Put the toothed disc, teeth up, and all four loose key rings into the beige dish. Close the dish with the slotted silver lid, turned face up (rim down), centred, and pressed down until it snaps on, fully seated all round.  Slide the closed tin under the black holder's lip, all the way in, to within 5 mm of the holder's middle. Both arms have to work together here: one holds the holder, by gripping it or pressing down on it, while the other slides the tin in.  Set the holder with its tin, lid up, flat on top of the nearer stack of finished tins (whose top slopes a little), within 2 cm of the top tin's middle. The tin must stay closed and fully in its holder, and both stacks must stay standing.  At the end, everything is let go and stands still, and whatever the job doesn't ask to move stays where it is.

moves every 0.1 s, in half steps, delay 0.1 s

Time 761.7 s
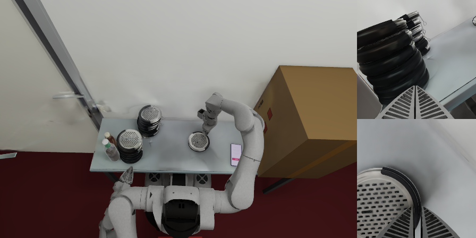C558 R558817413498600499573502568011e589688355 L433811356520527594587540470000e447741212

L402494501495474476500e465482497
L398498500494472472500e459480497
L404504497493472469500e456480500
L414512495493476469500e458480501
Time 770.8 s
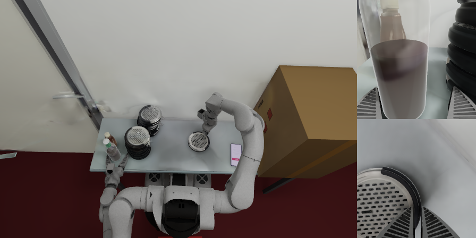C558 R558817413498600499573502568011e589688355 L408820381497533594600498504118e430756222

L508498500
L506500500
L507500501
L507500501
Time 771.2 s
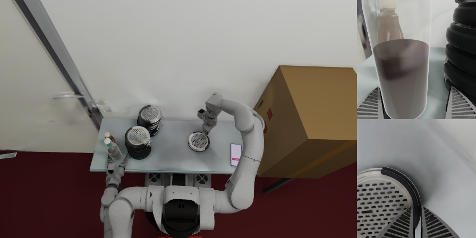C558 R558817413498600499573502568011e589688355 L410819381497533594600498504113e431756222

L508500500
L504500498
L504498498
L506498500
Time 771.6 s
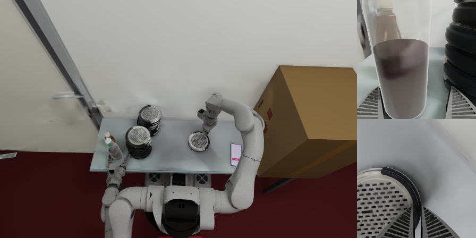C558 R558817413498600499573502568011e589688355 L411820381497533594600498504113e431756222

L507498501
L507500501
L506500500
L506500500
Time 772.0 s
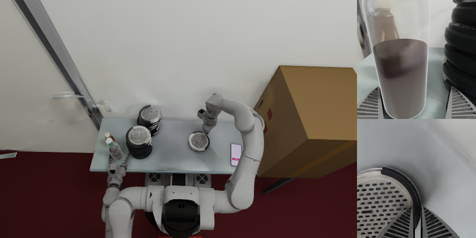C558 R558817413498600499573502568011e589688355 L412819381497533594600498504113e432756222

L504500498
hold
hold
hold
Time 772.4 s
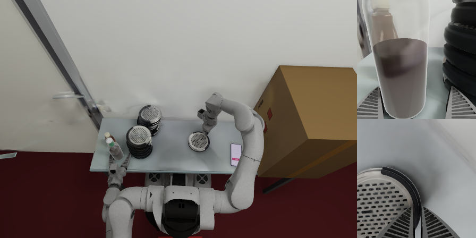C558 R558817413498600499573502568011e589688355 L412820381497533594600498504113e432756222

hold
R500500500500500500519
R500500500500500500519
R499488499500500500512
R499476499
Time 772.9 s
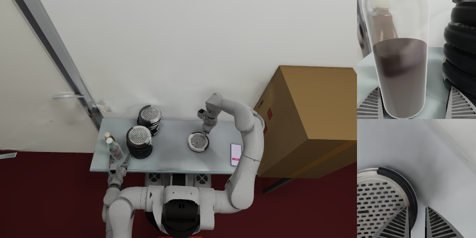C558 R558817414498600499573502568027e589687355 L412820381497533594600498504113e432756221

R499468499
R500474500
R491480495500500500471
R484480491500500500471
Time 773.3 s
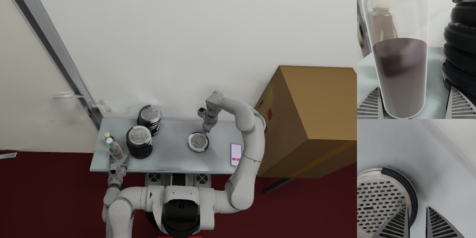C558 R558813413498600499574502568020e589685354 L412820381497534594600498504113e432756221

R481478488500500500489
R481478488
R478478488
R484482491
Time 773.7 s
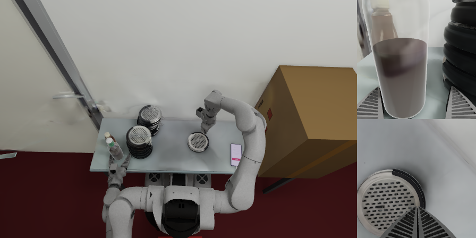C558 R554809411497600499574503568000e589682353 L412820381497534594600498504113e432756221

R493490496
R499496499
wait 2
R499500504503498500500e501498499
R496508521507494501500e501502501
